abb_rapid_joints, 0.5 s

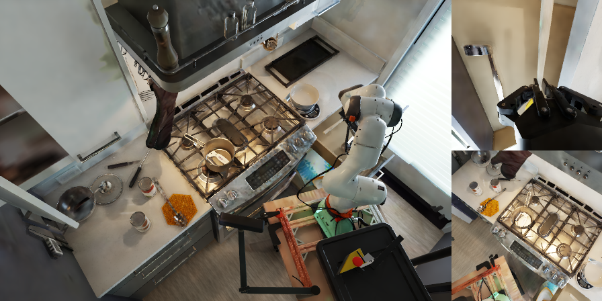R joints -29 44 -3 -109 57 162 -18, 553 -356 -21, 35 3 -94, 86 39 33, 15. Camera -321 627 1531, 47 -11 -88, -24 -97 0
MoveAbsJ [-28.6,43.9,-3.1,-108.8,56.8,162.3,-17.7], vmax, fine, tool0;
g_MoveTo 15.3;

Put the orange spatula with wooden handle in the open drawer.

MoveAbsJ [-33.0,59.9,1.7,-95.3,59.6,166.3,-23.6], vmax, fine, tool0;
g_MoveTo 0.0;
